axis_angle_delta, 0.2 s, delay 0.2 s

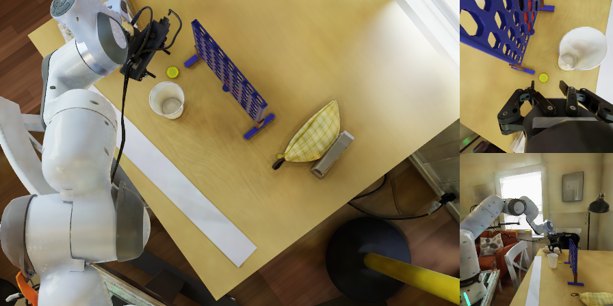R 634 274 85, 13 -40 -91, -98 7 -17, 66. Camera 400 -70 1266, 10 6 -99, 49 -87 0

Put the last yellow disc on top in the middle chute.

position: 0.6 -0.4 -4.0; rotation: -0.40 0.47 0.78 18.0; gripper: 6.6
